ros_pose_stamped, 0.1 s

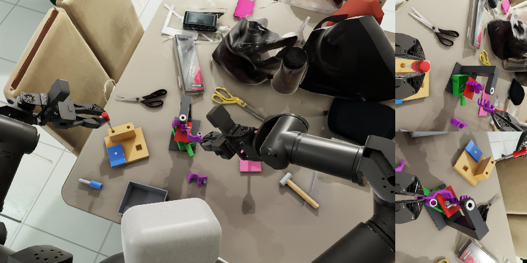R 466 -52 165, 36 51 -78, 82 -57 0, 4. L 517 275 184, 29 -70 -65, -93 -38 0, 19. Camera 32 -48 1164, 42 2 -91, 7 -100 1
right_pose: {position: {x: 0.4665, y: -0.0521, z: 0.1646}, orientation: {x: -0.837, y: -0.436, z: -0.293, w: 0.153}}
right_gripper: {position: 0.0037}
left_pose: {position: {x: 0.5170, y: 0.2749, z: 0.1840}, orientation: {x: 0.755, y: -0.507, z: 0.347, w: 0.231}}
left_gripper: {position: 0.0187}

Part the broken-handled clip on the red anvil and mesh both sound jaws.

right_pose: {position: {x: 0.4665, y: -0.0521, z: 0.1647}, orientation: {x: -0.837, y: -0.436, z: -0.293, w: 0.153}}
right_gripper: {position: 0.0000}
left_pose: {position: {x: 0.5170, y: 0.2757, z: 0.1735}, orientation: {x: 0.756, y: -0.506, z: 0.345, w: 0.231}}
left_gripper: {position: 0.0000}
